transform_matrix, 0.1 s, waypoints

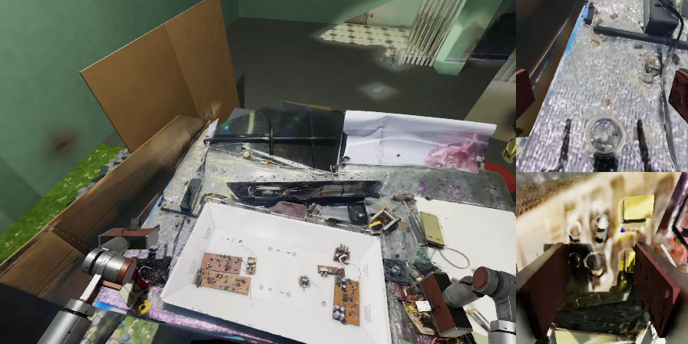R 280 -548 23, 1 0 -100, 100 -7 1, 38. L 556 412 114, 74 0 -68, -1 -100 -1, 84. Base. Camera 62 -2 922, 70 -1 -72, -1 -100 0
right matrix: 0.072 0.997 0.005 0.280 0.997 -0.072 0.003 -0.548 0.003 0.005 -1.000 0.023; gripper: 0.038
left matrix: 0.676 -0.007 0.737 0.556 -0.015 -1.000 0.004 0.412 0.737 -0.013 -0.676 0.114; gripper: 0.084
base: 0.000 0.000 0.000

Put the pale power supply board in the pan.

right matrix: -0.021 1.000 0.005 0.277 1.000 0.021 0.003 -0.537 0.003 0.005 -1.000 0.023; gripper: 0.000
left matrix: 0.675 -0.008 0.738 0.557 -0.014 -1.000 0.002 0.411 0.738 -0.012 -0.675 0.114
